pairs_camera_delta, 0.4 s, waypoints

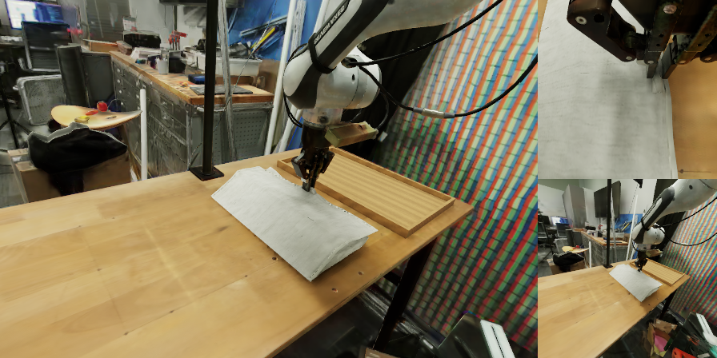R 101 15 774, -10 89 45, 76 -22 61, 9. Camera 419, 11 -89 -44

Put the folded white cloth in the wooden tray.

position x=+117 y=-56 z=+90 rotation rx=+2.3 ry=+1.6 rz=-2.5 grip=-9
